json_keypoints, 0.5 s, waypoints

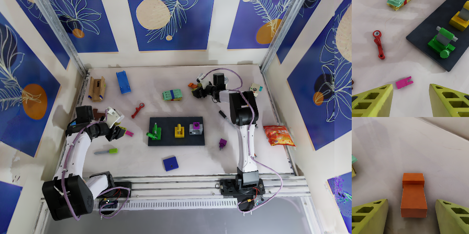R 586 -135 12, 57 66 -48, 76 -65 0, 53. L 260 249 144, 48 -54 -70, -75 -66 0, 41. Camera -169 -15 949, 51 1 -86, -2 -100 -2
{"right": {"points": [516.7, -214.6, 69.4, 557.9, -111.1, 11.7, 613.2, -158.9, 12.0]}, "left": {"points": [203.4, 313.7, 227.0, 237.5, 228.8, 143.6, 283.3, 269.3, 143.5]}}

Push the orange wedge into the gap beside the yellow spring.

{"right": {"points": [516.3, -215.3, 68.7, 577.8, -129.5, 10.8, 592.9, -142.6, 10.8]}, "left": {"points": [202.8, 313.6, 226.5, 236.9, 228.0, 143.5, 283.4, 269.1, 143.5]}}
